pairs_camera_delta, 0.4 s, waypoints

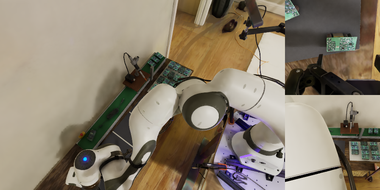R -232 458 797, -12 71 70, 69 56 -45, 88. Camera 993, 0 -51 -86

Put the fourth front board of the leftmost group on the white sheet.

position x=-5 y=+6 z=+13 rotation rx=+0.3 ry=+1.0 rz=+0.4
